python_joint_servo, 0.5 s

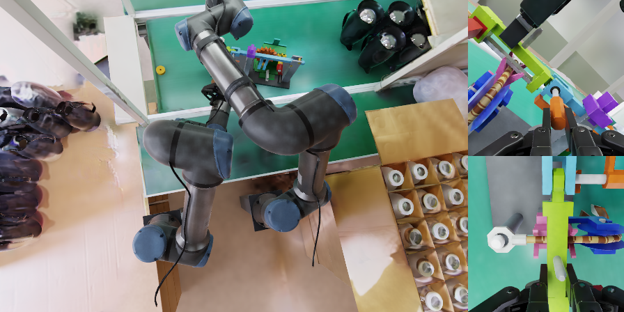R joints -71 -124 -69 -76 94 125, 722 -105 170, 0 7 -100, -96 29 2, 18. L joints -112 -137 -113 64 89 -46, 618 -164 156, 92 -39 -11, -20 -68 71, 15. Camera 140 -14 994, 13 -11 -99, -18 -98 8
right.servo_j([-1.231, -2.161, -1.199, -1.335, 1.632, 2.187])
right.gripper.move(0.018)
left.servo_j([-1.952, -2.392, -1.964, 1.108, 1.561, -0.810])
left.gripper.move(0.015)

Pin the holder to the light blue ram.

right.gripper.move(0.000)
left.servo_j([-1.950, -2.396, -1.953, 1.102, 1.561, -0.810])
left.gripper.move(0.000)
